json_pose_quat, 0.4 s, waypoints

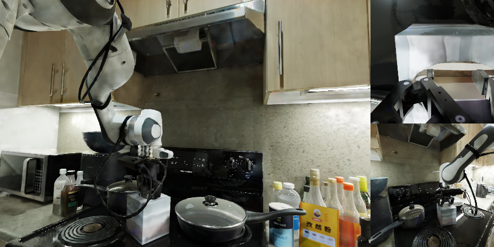R 556 79 100, 0 0 -100, 42 91 0, 55. Camera -24 -300 351, 92 38 7, 38 -93 2
{"arm": {"position": [0.556, 0.079, 0.100], "rotation": [0.000, 0.215, 0.977, 0.000], "gripper": 0.055}}

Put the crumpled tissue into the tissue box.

{"arm": {"position": [0.555, 0.078, 0.102], "rotation": [0.001, 0.215, 0.977, 0.000], "gripper": 0.054}}
